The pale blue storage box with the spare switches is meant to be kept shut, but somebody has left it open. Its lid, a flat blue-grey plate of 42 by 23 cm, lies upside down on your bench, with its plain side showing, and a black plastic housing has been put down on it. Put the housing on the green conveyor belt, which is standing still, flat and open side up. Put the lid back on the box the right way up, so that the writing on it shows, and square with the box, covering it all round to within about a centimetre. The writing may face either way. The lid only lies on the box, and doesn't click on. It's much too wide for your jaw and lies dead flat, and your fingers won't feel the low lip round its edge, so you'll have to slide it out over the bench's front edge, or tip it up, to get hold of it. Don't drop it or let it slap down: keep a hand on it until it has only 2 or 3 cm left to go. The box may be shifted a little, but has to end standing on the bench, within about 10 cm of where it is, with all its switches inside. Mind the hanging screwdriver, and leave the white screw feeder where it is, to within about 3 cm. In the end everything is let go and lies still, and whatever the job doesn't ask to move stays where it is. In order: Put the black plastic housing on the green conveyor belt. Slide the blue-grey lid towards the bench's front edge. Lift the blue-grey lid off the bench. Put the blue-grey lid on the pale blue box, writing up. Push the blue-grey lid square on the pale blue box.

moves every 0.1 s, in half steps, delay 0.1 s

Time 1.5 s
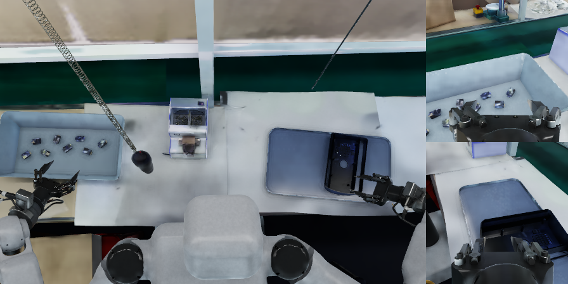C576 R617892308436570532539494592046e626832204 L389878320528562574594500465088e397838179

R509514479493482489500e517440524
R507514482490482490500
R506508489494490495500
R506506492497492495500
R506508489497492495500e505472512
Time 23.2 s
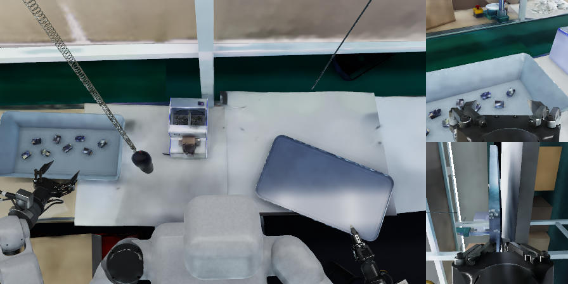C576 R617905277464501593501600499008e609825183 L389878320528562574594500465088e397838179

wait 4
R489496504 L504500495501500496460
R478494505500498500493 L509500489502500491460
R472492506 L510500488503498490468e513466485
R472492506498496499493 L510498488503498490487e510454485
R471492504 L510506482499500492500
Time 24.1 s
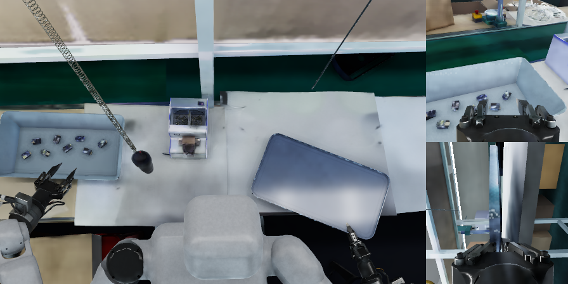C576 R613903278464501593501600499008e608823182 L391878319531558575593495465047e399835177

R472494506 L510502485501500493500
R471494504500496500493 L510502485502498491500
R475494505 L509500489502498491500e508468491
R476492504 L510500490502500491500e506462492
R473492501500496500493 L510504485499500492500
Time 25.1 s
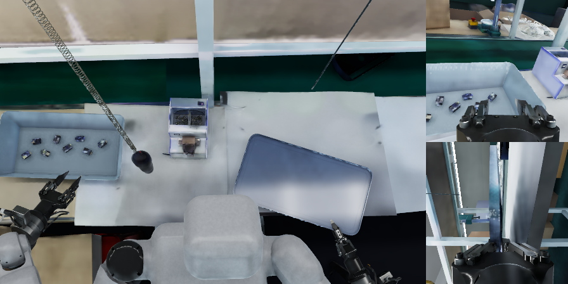C576 R599899280458500591502600501008e605819180 L397877312539549578592481466045e405828172

R476492501 L509502486501500493500
R476492498502496501493e489500491 L507500488501498493500
R473490496503494500493e489502491 L510498488500498490500
R473488498503494500493 L513498487502498488500
R473488498502494501493 L513498487503498490500
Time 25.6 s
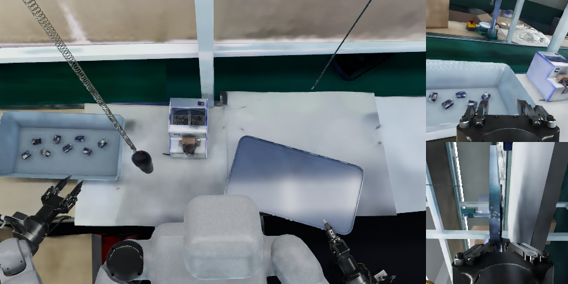C576 R593896280454499589502600502008e604818179 L399877309542545579591475466045e408827170

R471488497502494501493 L510498488502498491500
R471488497502494501493 L512496489502500491500
R471488497502496501493 L513498487503500490500
R477492497502496501493 L509498489502498491500
R476492498503496500493 L508498491502498491500
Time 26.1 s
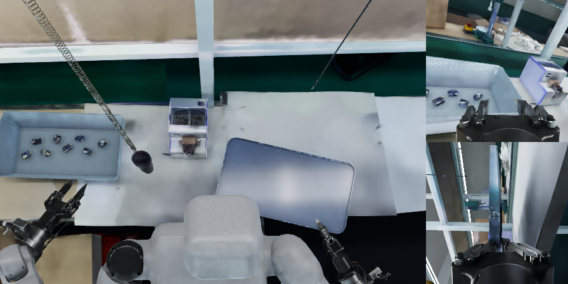C576 R586893280450496587501600504008e603816179 L402876306544540580589468467045e412827168

R474490500504494501493 L512498489500500490500
R472488500503494503493 L513498487502498488500
R470490501503494500493e492502494 L510498488503498490500
R469490500503494500493e491504492 L513498487502498491500
R473488501504494501493 L512498489502498491500
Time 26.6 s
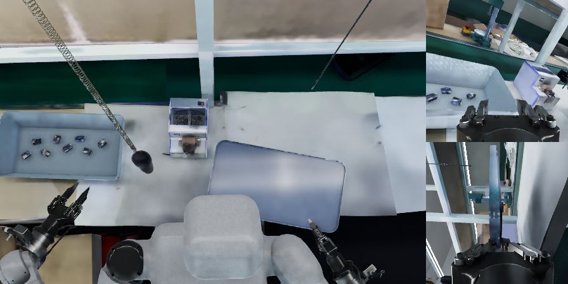C576 R579891279446494584500600508008e602816178 L405875303547535581586461467045e415828167

R472488503504494501493 L513498487502500488500
R476490501 L510498490502500491500
R475492505503496500493 L508498491502498491500
R474494507503496500493 L510496490502498491500
R473492511504496501493 L512498489502498491500
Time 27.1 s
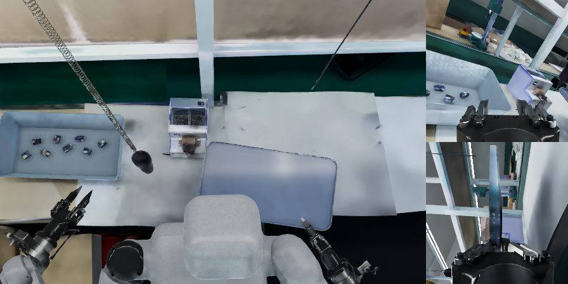C576 R573888280443491582500599511008e601816178 L407875300548530582583455467045e418828165

R473492511504496501493 L515498489503498490500
R471492510506496499493 L515498489502498488500
R471492510506496499493 L513496490502498488500
R471492510504496501493 L512498489500500490500
R478494508e489512491 L510500490501500493500
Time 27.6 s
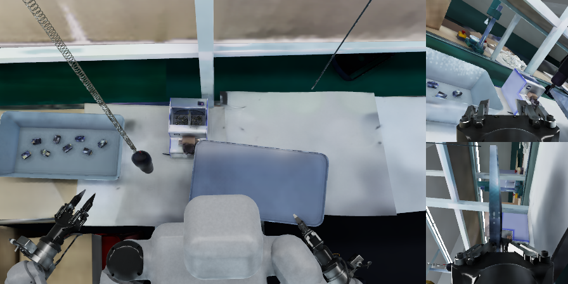C576 R567886283441487579499599516008e601819178 L410874298550524583579448468045e422828164

R478494511503496500493e489514491 L509500489502498491500
R477494515504496498493 L512498489503498490500
R475492518505498497493 L512500489500498490500
R473494517505498497493 L512500489500498490500
R474494515 L515500489502498488500
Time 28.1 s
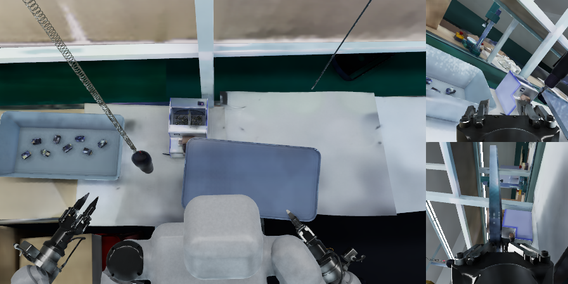C576 R561884287438485577501598519008e600822177 L413874295550519584575443468045e425828163

R476494517504498498493 L515500489502498488500
R475494518506498499493 L513498490502498491500e504480498
R479494513 L512498492504498493500e500478500
R479496513504496498493 L513502490499500492500
R476496517504496495493 L515502491500500490500
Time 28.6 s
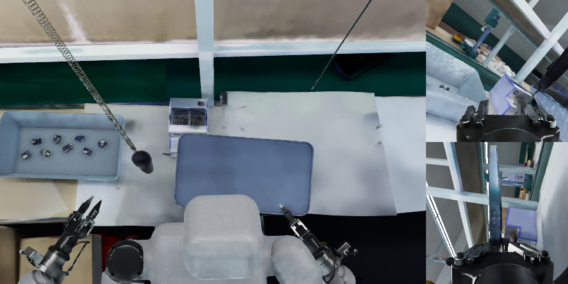C576 R556883291437483576501597523008e600826177 L416873293550513585571438468045e427826162

R475496518 L515502489500498490500
R473496517504498498493 L515502489502498488500
R475496518505498497493 L515500491503498490500e503486500
R475494518 L514500493502498491500e500482500
R475494518504498498493 L515504489499498489500
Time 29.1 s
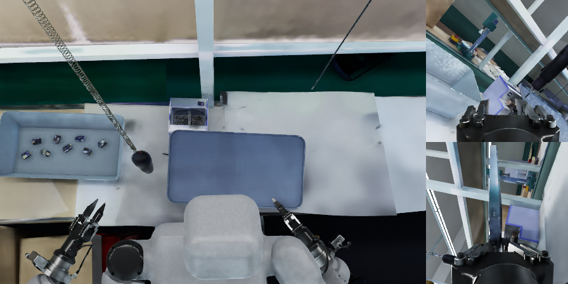C576 R550882295436483574504596526008e601830177 L420873290550508586566432468045e429824162

R479496513504496498493 L513500490500498490500
R479498513503496497493 L512502492502498491500
R474498515503496497493 L514502493502500491500e497488500
R473494517504496498493 L514502493500498490500e494486501
R474496515503498497493 L515506491500498490500
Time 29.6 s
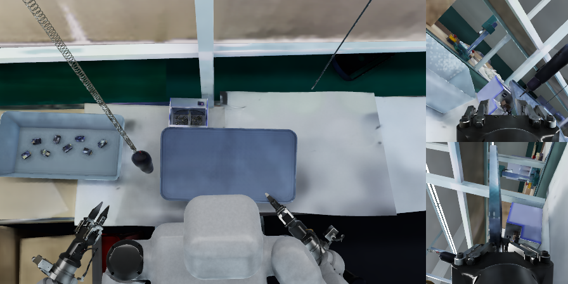C576 R545881300433482572506596529008e602834179 L423874288549503587561427468045e430823162

R474498515503498497493 L516504493500498490500
R473496517504496498493 L514502493500498490500
R473496517504496495493 L514502493502498488500
R477496512 L512502495502498491500e490488502
R477496509501496498493 L512504495502498491500e487486503
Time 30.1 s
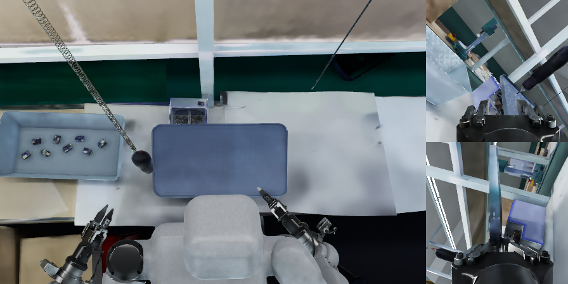C576 R539880304431482570508595532008e603839180 L426875287548498588555423468045e432822161

R473498511 L515508494500500490500
R471496513503496500493 L515506494500498490500
R471496513 L514504496500498490500
R471498513501496498493 L514504496500498490500
R471496510 L514504496502498488500e490494502
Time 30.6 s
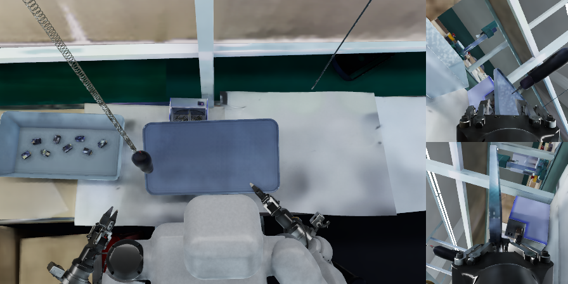C576 R532880307429482568508594533008e604845182 L430876285546493588548418469045e431820162

R471496510501494498493 L514506496502496488500e486492504
R475498508 L514508496499498492500
R475498508 L514508496499498492500
R472500508499498502493 L513508497502498491500
R470498509 L513508497502498491500
